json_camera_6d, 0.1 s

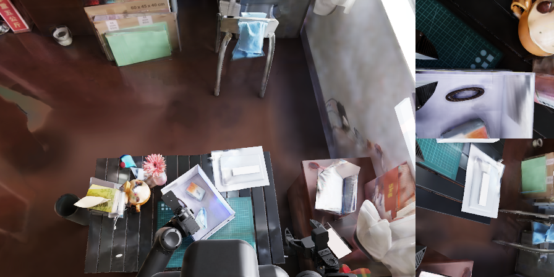R 346 331 1236, -26 -43 86, 95 -29 14, 94. L -123 337 1378, -20 16 97, 80 -55 26, 28. Camera 1485, 0 -43 -90
{"right": {"position": [0.346, 0.331, 1.236], "rotation": [-0.187, -0.854, -0.485, 0.947, -0.288, 0.141], "gripper": 0.094}, "left": {"position": [-0.123, 0.337, 1.378], "rotation": [-0.571, -0.821, 0.015, 0.795, -0.549, 0.257], "gripper": 0.028}}

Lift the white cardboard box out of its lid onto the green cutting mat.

{"right": {"position": [0.346, 0.331, 1.236], "rotation": [-0.187, -0.854, -0.485, 0.947, -0.288, 0.141], "gripper": 0.094}, "left": {"position": [-0.125, 0.336, 1.383], "rotation": [-0.566, -0.824, 0.011, 0.798, -0.545, 0.257], "gripper": 0.024}}
